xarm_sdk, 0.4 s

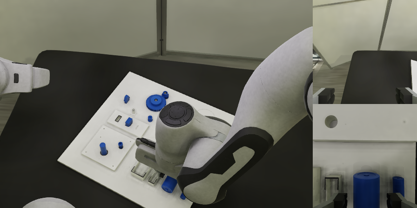R 344 64 37, 0 0 -100, -39 -92 0, 48. L 518 482 209, 71 0 -71, 0 -100 0, 75. Camera -125 64 955, 61 5 -79, 9 -100 0
right.set_servo_cartesian([343.5, 64.1, 36.7, 179.9, 0.1, -23.1])
right.set_gripper_position(518)
left.set_servo_cartesian([517.7, 481.6, 209.3, 179.9, -45.1, -0.2])
left.set_gripper_position(822)

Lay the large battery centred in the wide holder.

right.set_servo_cartesian([343.3, 64.7, 35.4, 180.0, 0.0, -23.2])
right.set_gripper_position(542)
left.set_servo_cartesian([517.9, 481.6, 209.4, 179.9, -45.1, -0.2])
left.set_gripper_position(850)
